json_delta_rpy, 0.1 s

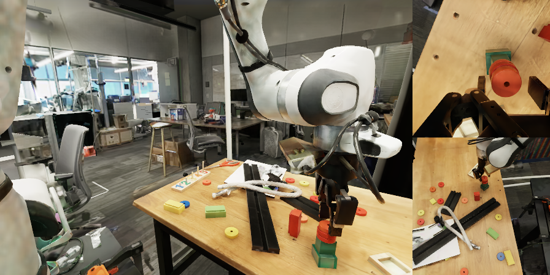R 520 -161 95, 0 1 -100, 78 63 1, 50. Camera 78 -290 375, 63 75 -22, 76 -65 -3

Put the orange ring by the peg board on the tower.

{"arm": {"position": {"x": 0.2, "y": 0.0, "z": 5.7}, "grip": 0.76}}
